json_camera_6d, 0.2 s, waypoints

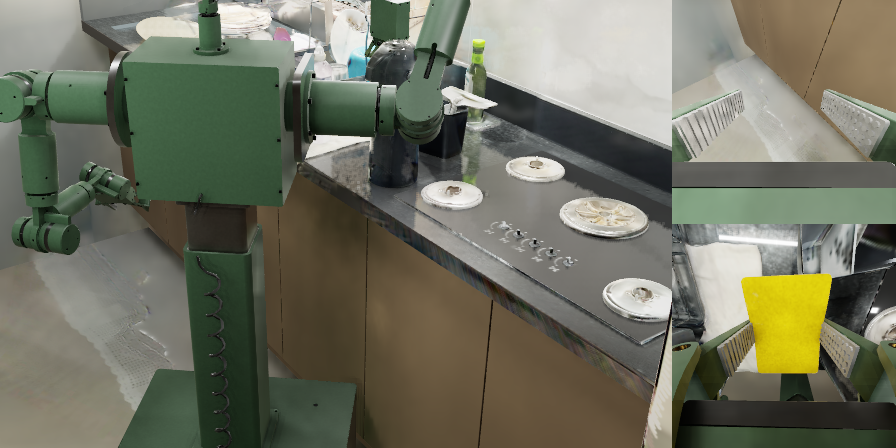R 123 -323 2131, 0 89 46, 62 36 -70, 69. L -587 -49 2567, 9 23 97, 99 4 -10, 85. Base. Camera 855, 0 -89 -46
{"right": {"position": [0.123, -0.323, 2.131], "rotation": [0.786, -0.285, 0.548, 0.618, 0.364, -0.697], "gripper": 0.069}, "left": {"position": [-0.587, -0.049, 2.567], "rotation": [0.060, -0.973, 0.223, 0.994, 0.037, -0.105], "gripper": 0.085}, "base": [0.000, 0.000, 0.000]}

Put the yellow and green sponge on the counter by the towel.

{"right": {"position": [0.095, -0.302, 2.141], "rotation": [0.738, -0.312, 0.599, 0.675, 0.345, -0.652], "gripper": 0.066}, "left": {"position": [-0.587, -0.049, 2.567], "rotation": [0.060, -0.973, 0.223, 0.994, 0.038, -0.104], "gripper": 0.085}, "base": [0.000, 0.000, 0.001]}
